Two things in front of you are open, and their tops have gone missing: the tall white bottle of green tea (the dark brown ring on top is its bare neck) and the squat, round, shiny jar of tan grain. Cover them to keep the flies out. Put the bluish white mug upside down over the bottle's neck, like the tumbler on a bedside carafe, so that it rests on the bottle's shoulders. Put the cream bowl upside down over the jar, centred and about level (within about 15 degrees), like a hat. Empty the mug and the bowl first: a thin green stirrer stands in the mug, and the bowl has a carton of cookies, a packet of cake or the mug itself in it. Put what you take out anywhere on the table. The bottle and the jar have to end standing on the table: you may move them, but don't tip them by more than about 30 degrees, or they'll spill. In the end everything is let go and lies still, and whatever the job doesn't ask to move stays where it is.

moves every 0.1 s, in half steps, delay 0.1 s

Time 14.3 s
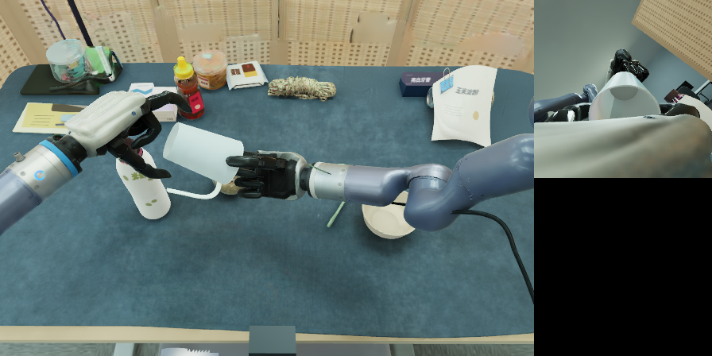C555 R483621343418443502457564564071e576562304 L465610343582557499529459586068e388547284

L500498500500500500473
L500498500500500500486
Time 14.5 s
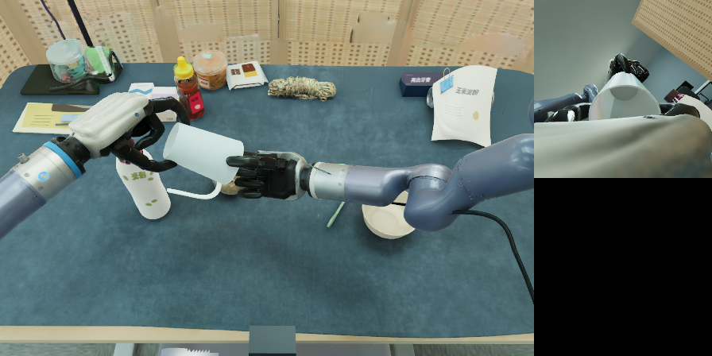C555 R483621343418443502457564564071e576562304 L465610343583557499529459586059e388547284

L500498500500500500486
L500500500500500500486
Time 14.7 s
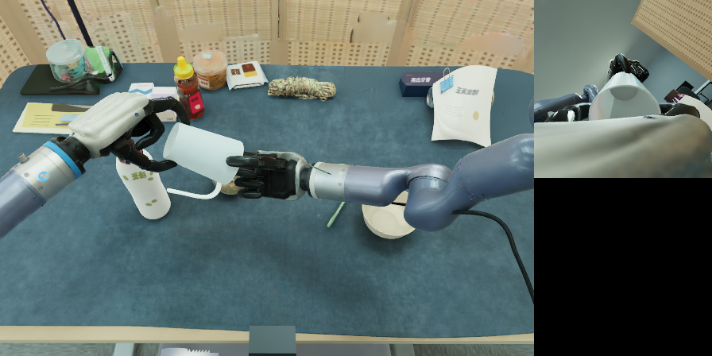C555 R483621343418443502457564564071e576562304 L465610343582557499529459586059e388547284

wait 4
R500500500500500500530
R500500500500500500530
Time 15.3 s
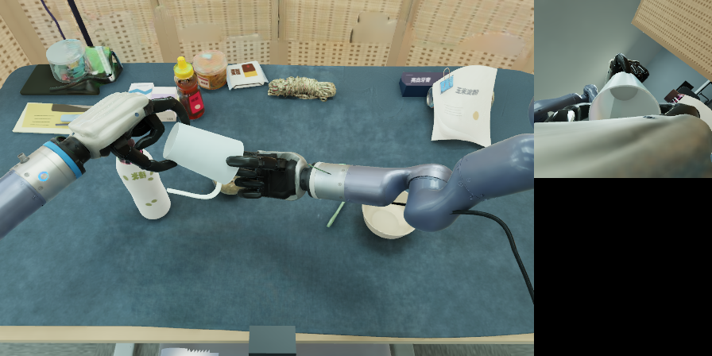C555 R483621343418443502457564564072e576562304 L465610343582557499529459586059e388547284

R500500500500500500517
R500500500500500500506
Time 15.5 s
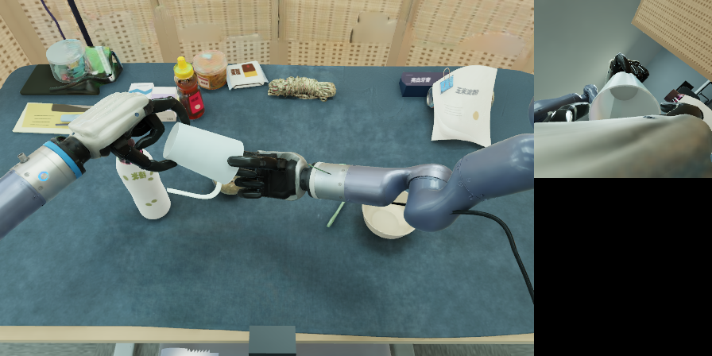C555 R483621343418443502457564564086e576562304 L465610343582557499529459586059e388547284

hold
hold
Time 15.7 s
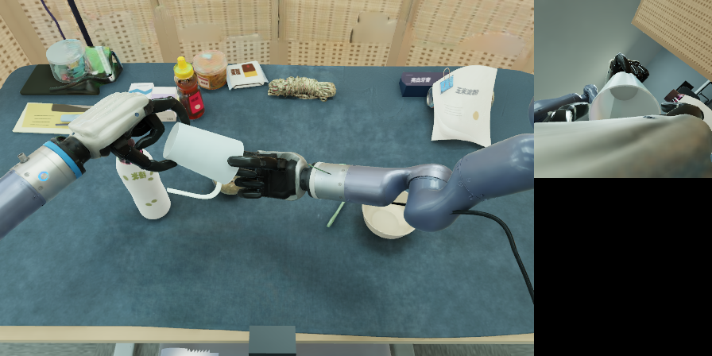C555 R483621343418443502457564564087e576563303 L465610343582557499529459586059e388547284

hold
R522514501 L488492501
R546530499 L476482499
R572548502515492481490 L464472504502500508490
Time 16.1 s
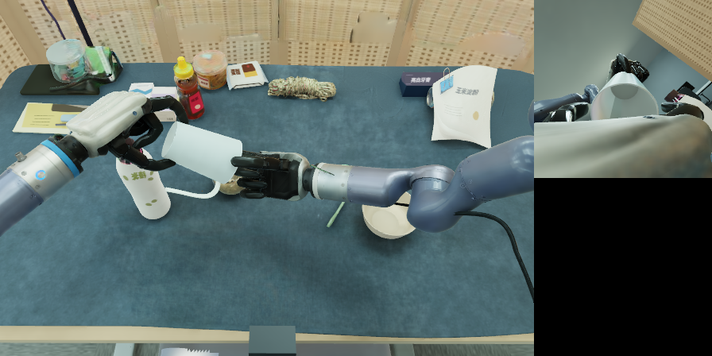C555 R487623344418443502457564564087e577564303 L463608343583556499529459586059e388544283

R582552504532484464490 L456468506503502514490
R585542513544478454482 L458462508503506526490
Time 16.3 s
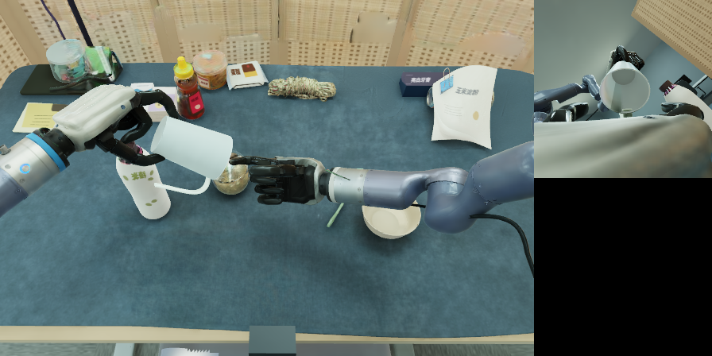C555 R495629344412453491460562568086e579563302 L459605344580559499531459586059e388538282

R579536514547476449485 L461458512506508536490
R571532516549474447484 L465456514506508540490
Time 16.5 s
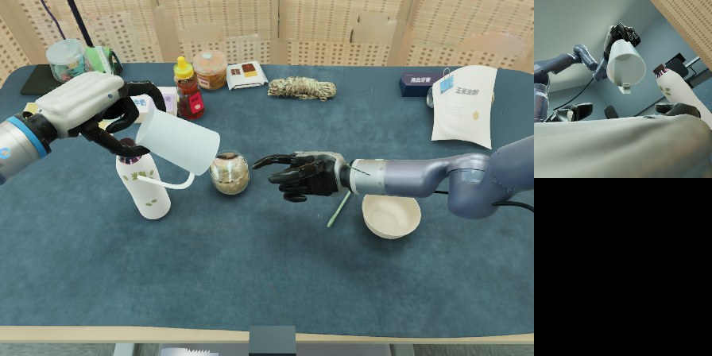C555 R503633345407473476465556575069e580558303 L455601345573569498538462584059e390529281

R567530514547474447489 L467462516504508544490
R565528512547474447482 L469470516505510546490
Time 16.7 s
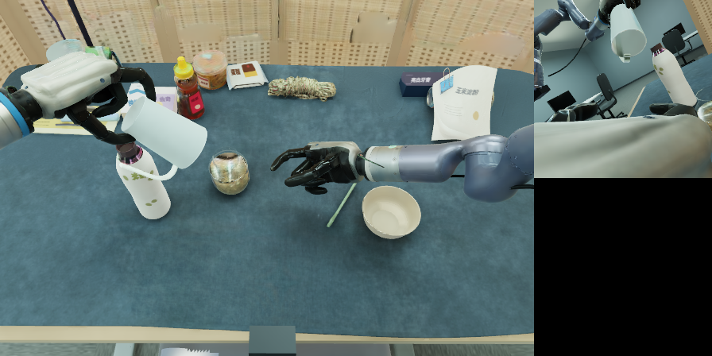C555 R510636346407497464467548581057e581553303 L452597347561579497546467583059e393519279

R565526514547476449487 L467476516507510546490
R565524514547476449491 L465484516507510546490
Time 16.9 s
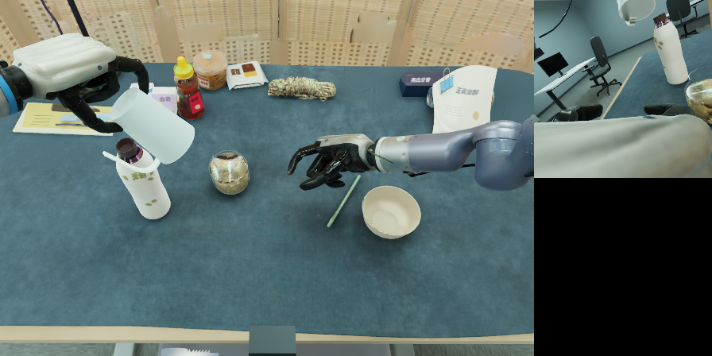C555 R517640347413523456466539586043e584549302 L449595349548588497554474580059e397511276

R565524514545478451500 L465488518507510548490
R557522515540484458500 L467492518506510544490
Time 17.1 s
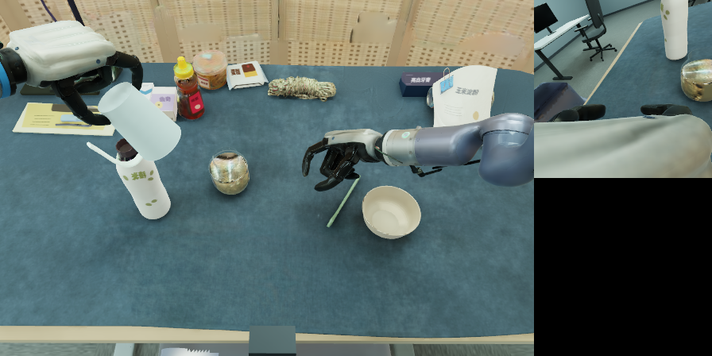C555 R524643348425547454464529589040e588547299 L445594350532595497560482578059e400506274

R534512508525492475500 L481496511503506524490
R524506505517494483500 L483498511503504524490
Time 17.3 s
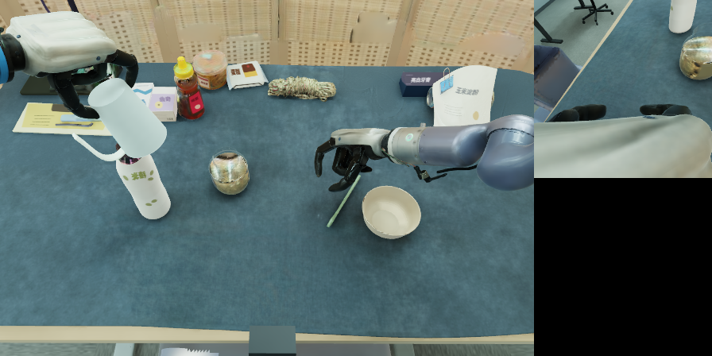C555 R529645349434561456462523590040e593548296 L443593351523597498564487576059e402504273

R526508505519492479500e492480504 L486500507503502518490
R540516508530488468500e455456526 L488498507503504518490
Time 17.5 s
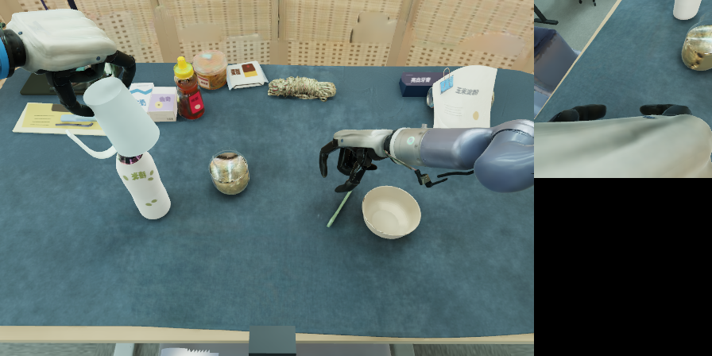C555 R532647349442570458459519589040e593547296 L442593352515599499565491575059e403503272

R557522511542482458500 L484502507501504522490
R565528510545480451500 L484500509503504522490
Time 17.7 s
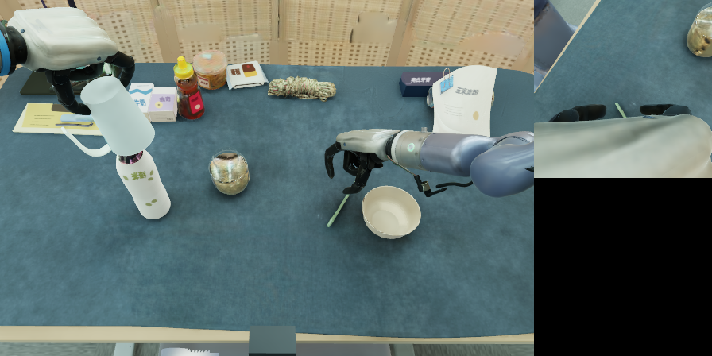C555 R538649351458584467455512588040e589544299 L440594353508600499567495574059e404502272

R563530509545478451500 L488500509503504516490
R552526505540480458500 L494500504501502510490
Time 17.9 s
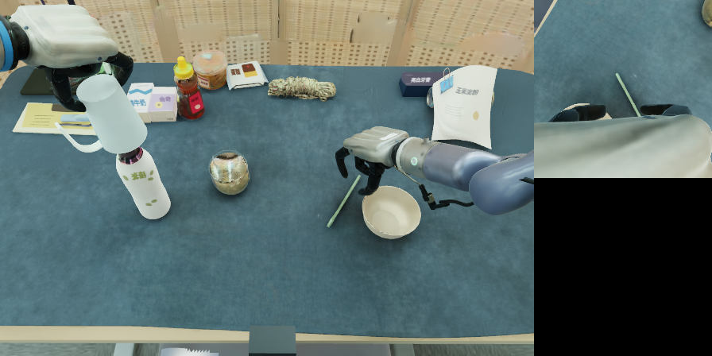C555 R544652352477595480448506586040e585544301 L439594353502600500568499573059e404501272

R548524505536482462500 L496498504
R532518502527488475500 L498500502
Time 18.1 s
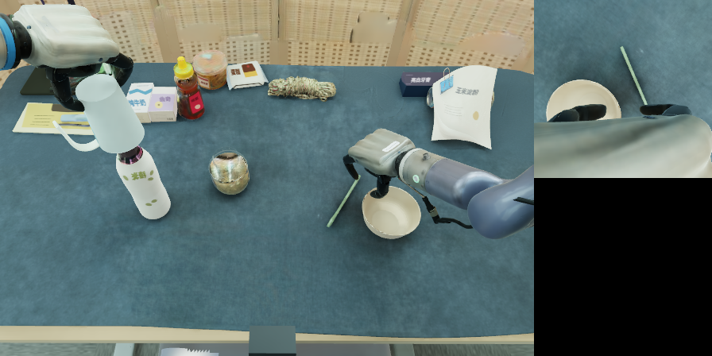C555 R550654353493599493443502582040e583548302 L439593354500600500568500573059e405501272

R522514499517492483500
R512508499508496492500
